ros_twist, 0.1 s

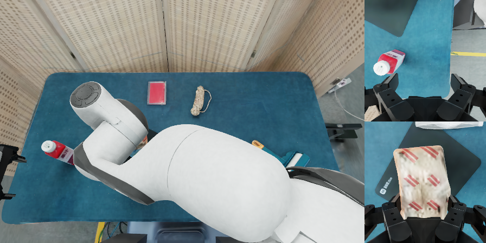R 425 217 171, 1 1 -100, -99 -13 -1, 66. L 269 460 298, 0 0 -100, -100 -1 0, 85. Camera 209 5 860, 40 1 -92, 3 -100 0

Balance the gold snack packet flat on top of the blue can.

right_twist: {linear: {x: 0.000, y: -0.003, z: 0.002}, angular: {x: 0.00, y: 0.00, z: 0.00}}
right_gripper: {position: 0.027}
left_twist: {linear: {x: 0.000, y: 0.000, z: 0.000}, angular: {x: 0.00, y: 0.00, z: 0.00}}
left_gripper: {position: 0.085}
